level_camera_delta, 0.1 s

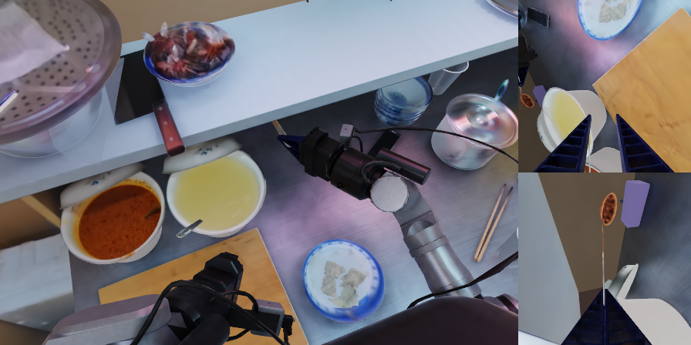R 53 657 485, -69 22 69, 12 97 -19, 3. L -38 631 160, 32 81 49, -22 57 -80, 34. Camera 817, 0 86 51, 100 0 0

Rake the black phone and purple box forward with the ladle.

R498505507501501501497 L500500500500500500501
